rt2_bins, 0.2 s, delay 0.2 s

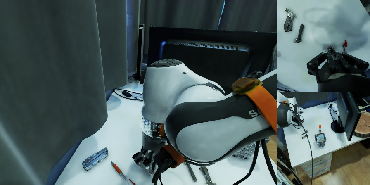R 539 484 30, -1 2 -100, -23 97 2, 15. Camera 298 627 448, 83 -31 -47, -33 -94 4

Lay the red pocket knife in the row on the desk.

0 128 127 128 128 128 128 163
